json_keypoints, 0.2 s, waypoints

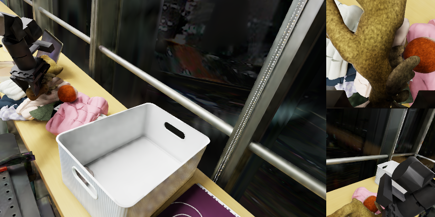R 388 373 141, 32 27 -91, 69 -72 3, 33. Camera 310 -412 551, 59 64 -48, 79 -57 21
{"arm": {"points": [349.3, 340.2, 249.7, 369.0, 392.0, 140.0, 406.0, 353.6, 141.5]}}

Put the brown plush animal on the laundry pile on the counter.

{"arm": {"points": [350.4, 347.1, 240.9, 381.4, 390.8, 133.1, 395.4, 376.5, 133.2]}}
